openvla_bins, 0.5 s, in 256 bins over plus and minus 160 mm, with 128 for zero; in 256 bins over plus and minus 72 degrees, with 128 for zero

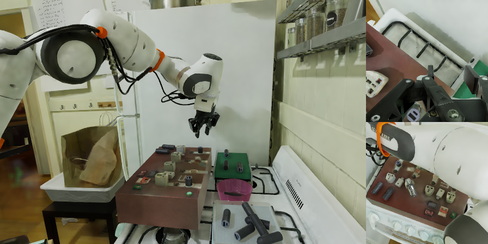R 83 51 952, -6 80 60, 89 -23 39, 44. Camera 420, -4 -98 -20

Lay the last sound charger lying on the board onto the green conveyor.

63 127 125 118 83 121 129
